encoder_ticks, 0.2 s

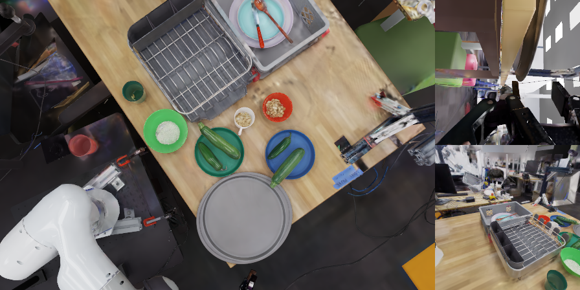R joints -69 87 -13 -60 83 69 -64, 380 -452 12, 79 62 3, -5 1 100, 42. Camera 438 -36 1140, 3 6 -100, 90 -43 0
1269,3038,1904,1364,2990,2830,1321,42

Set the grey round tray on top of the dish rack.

1276,3042,1893,1372,2963,2824,1337,42
